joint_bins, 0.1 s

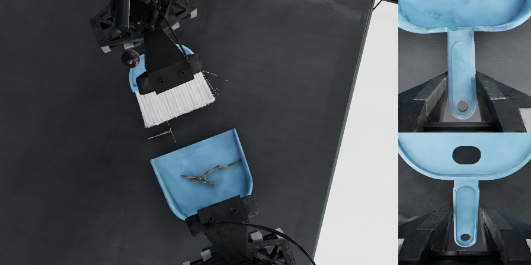R joints -6 -3 41 -7 59 -42, 50 -213 78, 10 -11 -99, 78 63 1, 24. L joints -32 18 17 22 49 -81, -174 82 52, 18 -26 -95, -82 -58 0, 22. Camera -109 8 693, 5 -13 -99, -96 -27 -1

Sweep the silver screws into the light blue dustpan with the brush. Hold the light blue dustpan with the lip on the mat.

125 128 131 129 124 129 0 132 124 135 128 122 136 0
